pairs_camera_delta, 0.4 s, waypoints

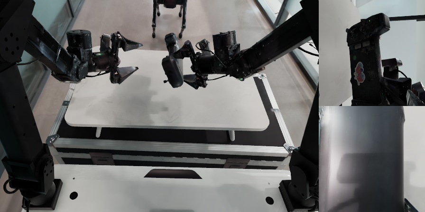R 55 -127 742, -77 -6 64, 41 71 57, 79. L -72 -156 724, 85 -22 48, 23 -67 -71, 88. Camera 619, 1 -66 -75

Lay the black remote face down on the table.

R: position x=-1 y=+0 z=-1 rotation rx=+2.4 ry=+10.4 rz=-13.0 grip=-41 | L: position x=-62 y=+38 z=+8 rotation rx=-2.7 ry=-12.0 rz=+12.5
